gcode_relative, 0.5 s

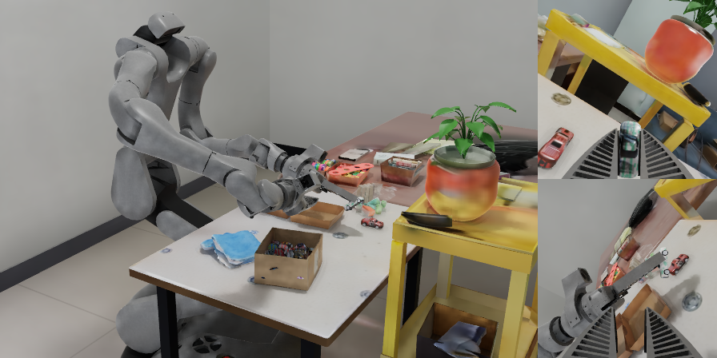R 498 -97 157, 11 95 -30, 57 -30 -76, 36. L 599 13 112, 94 -25 -25, -8 -85 52, 24. Camera 965 -1730 818, -32 88 -34, 94 34 0

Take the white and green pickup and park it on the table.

T1 G91 G1 X-7.5 Y-56.1 Z-16.3 A-16.6 B-4.5 C10.8 S37.3
T2 G91 G1 X14.2 Y-39.7 Z-33.1 A15.1 B12.5 C-2.1 S20.1
